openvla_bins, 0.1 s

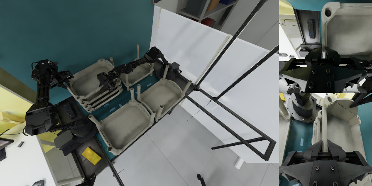R -297 -39 803, -72 54 43, -60 -80 0, 11. L -510 -41 739, -1 54 84, 74 -56 37, 13. Camera 867, 0 -56 -83

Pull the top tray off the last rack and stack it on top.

128 130 130 128 128 128 0 128 130 131 128 128 128 0
